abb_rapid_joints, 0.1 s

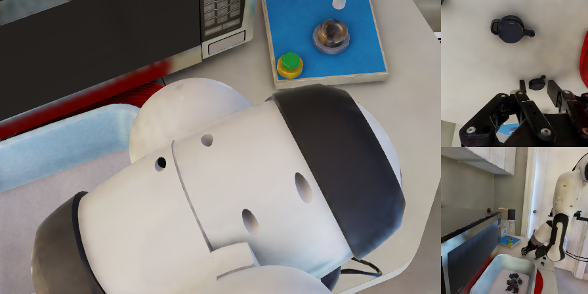R joints 13 61 -19 -122 12 210 29, 592 -151 14, 47 -32 -82, 57 82 0, 37. Camera 162 90 954, 45 -14 -88, -31 -95 0
MoveAbsJ [13.0,61.1,-19.4,-122.0,11.7,209.9,28.9], vmax, fine, tool0;
g_MoveTo 37.3;

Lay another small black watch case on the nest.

MoveAbsJ [13.2,62.4,-19.8,-120.9,11.3,209.9,29.6], vmax, fine, tool0;
g_MoveTo 37.7;
